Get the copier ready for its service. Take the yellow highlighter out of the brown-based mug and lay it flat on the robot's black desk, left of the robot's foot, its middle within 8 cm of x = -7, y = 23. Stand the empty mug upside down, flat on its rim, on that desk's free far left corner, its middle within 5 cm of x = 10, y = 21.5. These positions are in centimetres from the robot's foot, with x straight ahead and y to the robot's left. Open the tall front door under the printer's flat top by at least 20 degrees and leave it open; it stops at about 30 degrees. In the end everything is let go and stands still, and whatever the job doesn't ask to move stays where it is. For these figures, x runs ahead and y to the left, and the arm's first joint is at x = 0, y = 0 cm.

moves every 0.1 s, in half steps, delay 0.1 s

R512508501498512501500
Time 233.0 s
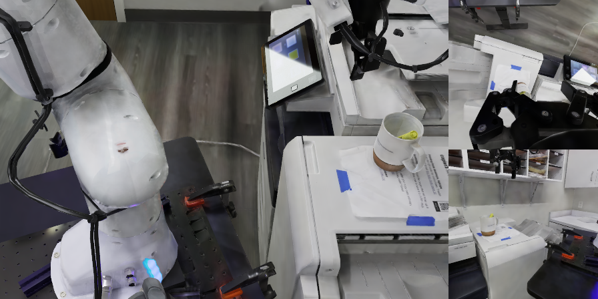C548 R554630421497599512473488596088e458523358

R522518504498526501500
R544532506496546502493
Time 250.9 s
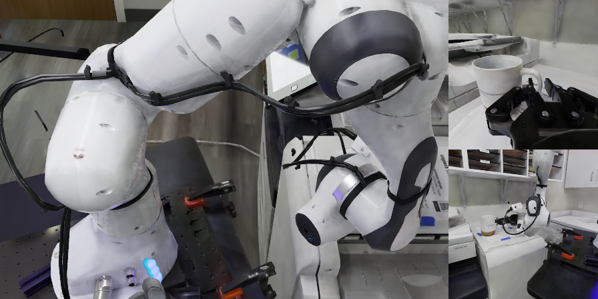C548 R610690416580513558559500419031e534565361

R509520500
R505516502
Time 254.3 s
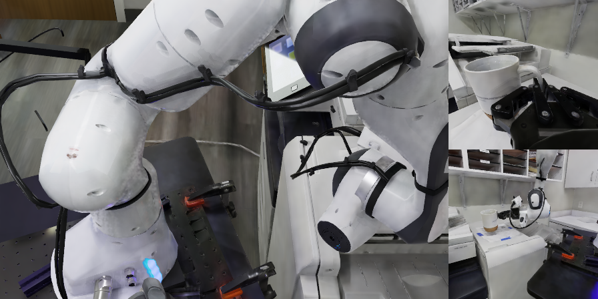C548 R609678417566512574575488435011e528557356

R417408492474426446490
R409432503482424440490
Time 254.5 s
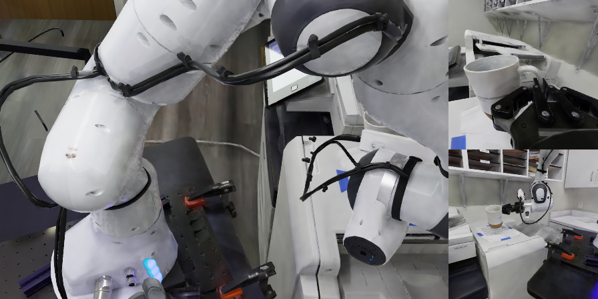C548 R604670416551513585584473453011e524551355

R404444508488422434490
R405454512497422431490
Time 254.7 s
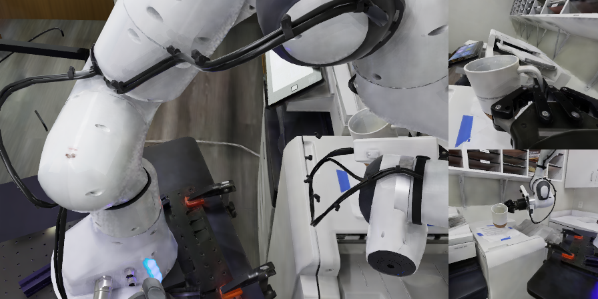C548 R596666416534514593587458474011e521549354

R410458514503422428490
R411462516512422428490
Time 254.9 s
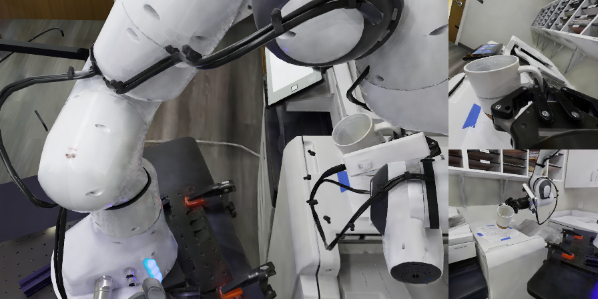C548 R587664416517514598582443494011e521549353

R409468516519420429490
R407474517529420430490
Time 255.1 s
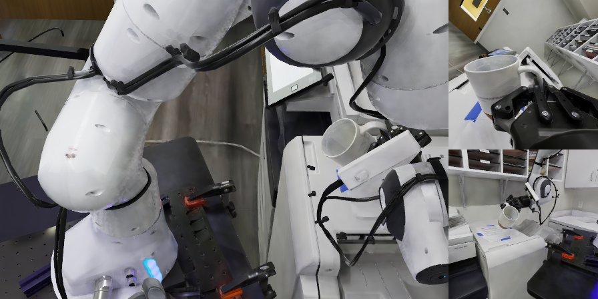C548 R579662417498513599569429511011e521549353

R405478517534420432490
R401482518541420436490
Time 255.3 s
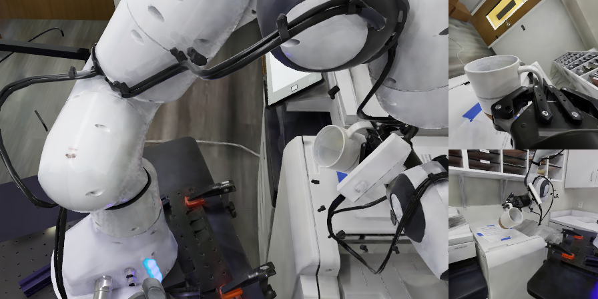C548 R571661418480512597552417521011e523550353

R398482518546420437490
R399482515555418441490
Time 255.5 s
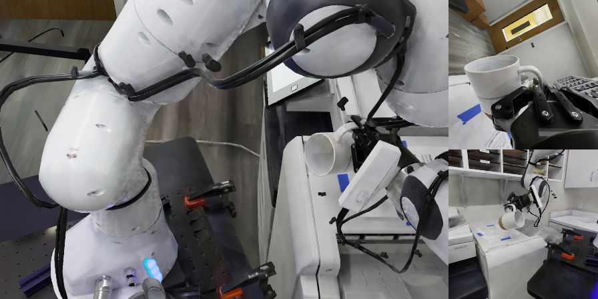C548 R563661418462511592532409524011e525553354

R398480509560418446490
R396482501567420451490
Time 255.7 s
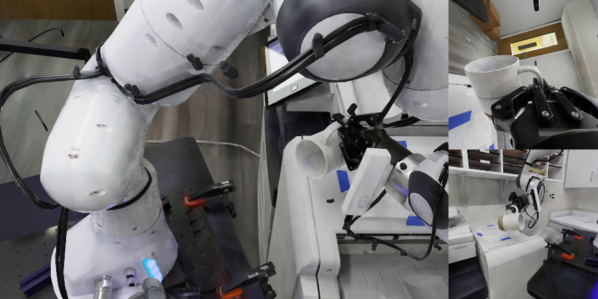C548 R554660419445510583512403520011e526555356

R395482494572420457490
R392482489577422466490
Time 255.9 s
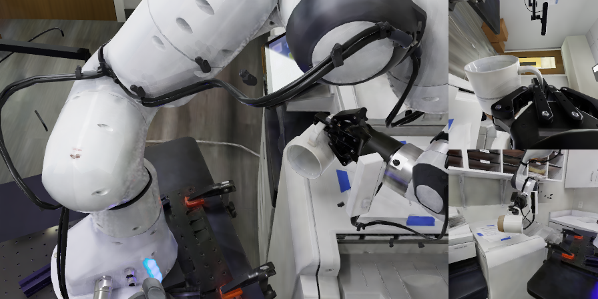C548 R545660419430509571495400508011e528557357

R391482486580422471490
R390482484585424480490
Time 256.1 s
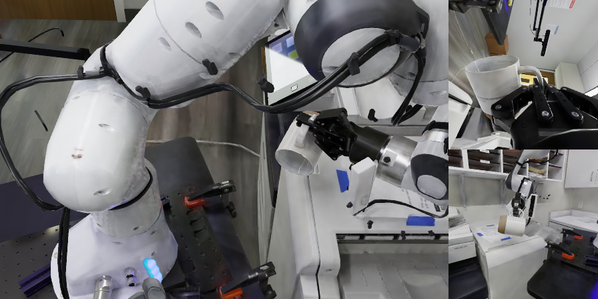C548 R536661418417507556485402491010e529558360

R388480480588424487490
R387478479591424497490
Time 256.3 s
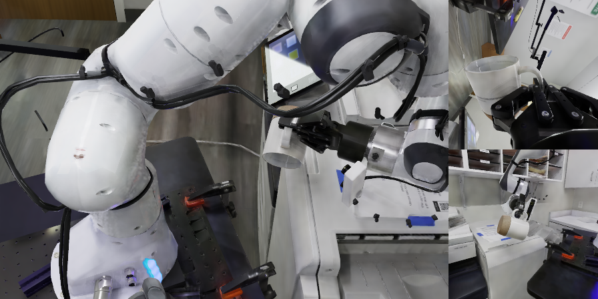C548 R526661417408506539481406470010e530560362

R389478478590424504490
R390478477589424514490
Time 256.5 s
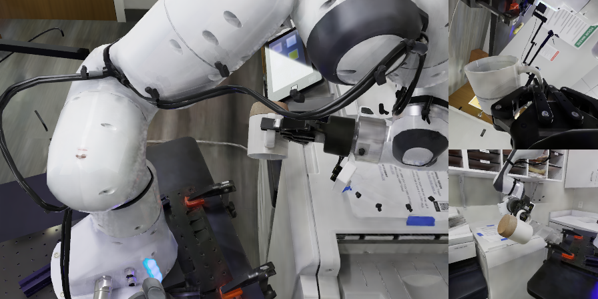C548 R517662415402504520486415449010e531562365

R391478474588424521490
R395484472585424532490
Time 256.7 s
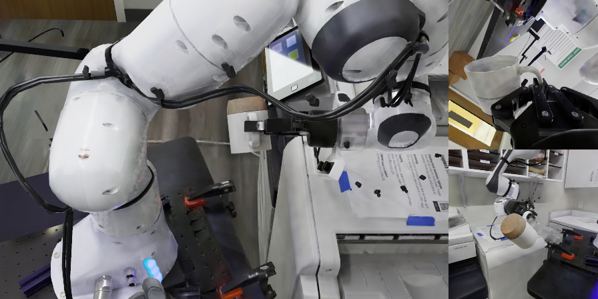C548 R509662414400502500498427432010e532563369

R399492472582424540490
R404506472576422550490
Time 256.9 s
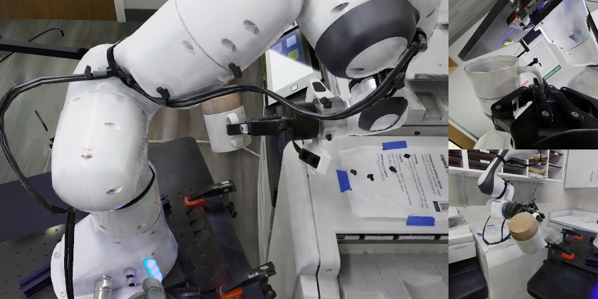C548 R500663412402501480516441421010e532565373

R408520472571422557490
R410556475556428563490
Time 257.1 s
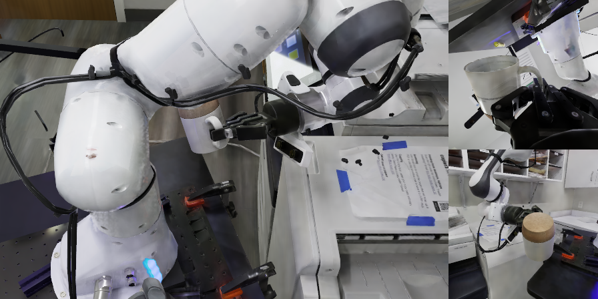C548 R493665410409499459537457418010e533569378

R413586481543434563490
R442590490525456552490
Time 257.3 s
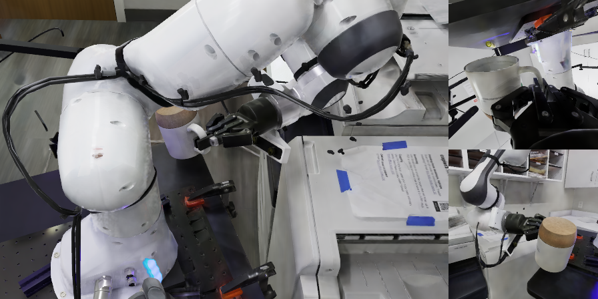C548 R485671407419497441557472423010e534575385

R471584502515478542490
R497560511507494530490e519616510
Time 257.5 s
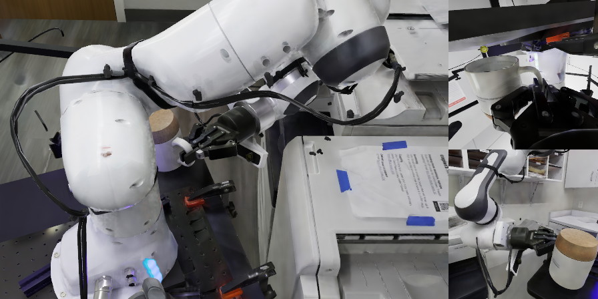C548 R479679405429493430570481431010e534584391

R513540511504504525490e520588491
R519518510502506521490
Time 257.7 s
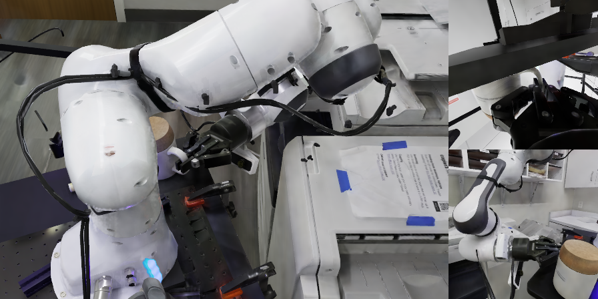C548 R478684406432491428573485433010e535591394

R516516512504506516490
R513516511505504513490
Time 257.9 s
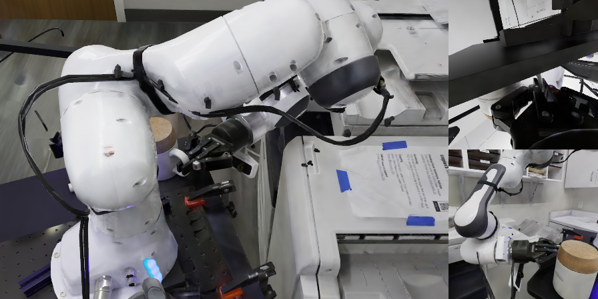C548 R478685405431489428572487432010e536594393

R511516512504504512490
R511514512503504510490
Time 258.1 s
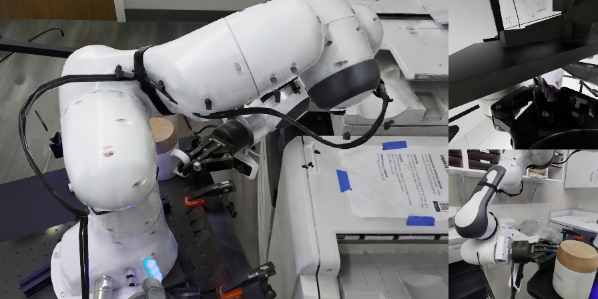C548 R479686405431489428572488432010e536595393

R511512512503504510490
R511512512502504508490
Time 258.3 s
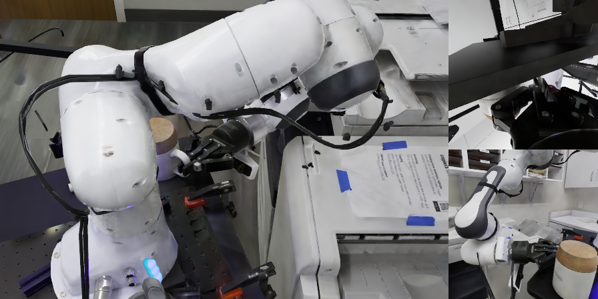C548 R479686405431489428573488432010e536596393

R511512512502504508490
R509512513502504508490
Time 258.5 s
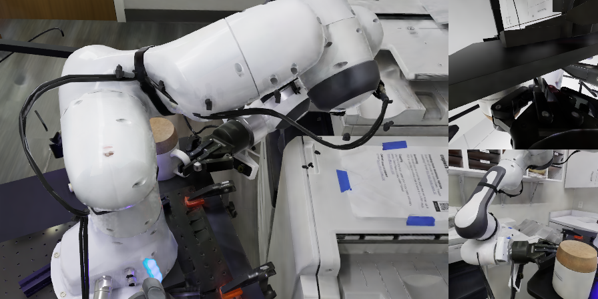C548 R479686405431488428572488432010e536596393

R508512511502504508490
R506510511503502505490
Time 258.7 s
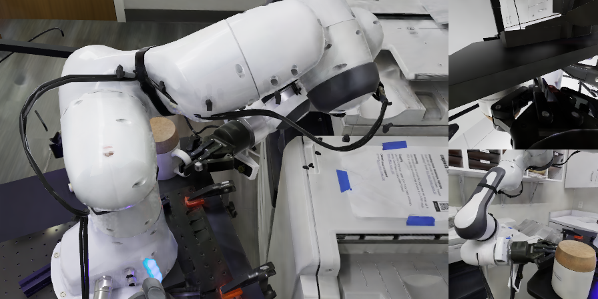C548 R479686406431488429572489432010e536597393

R505510509503502505490
R505508509e508524489
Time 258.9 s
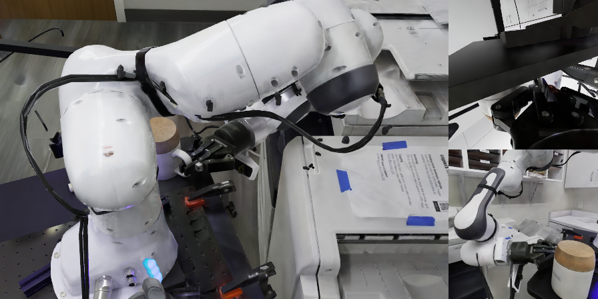C548 R479686406431487429573490432011e536597393

R505508509e508522489
R502508508
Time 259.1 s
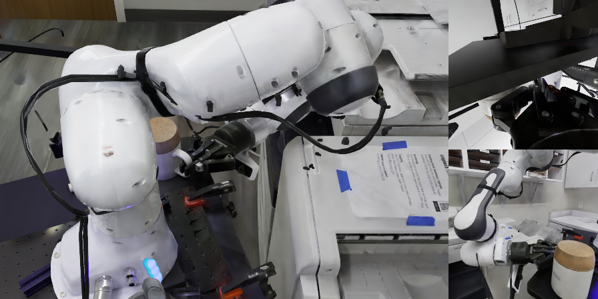C548 R480686406431487428573491432011e536598393

R502506508
R501506506
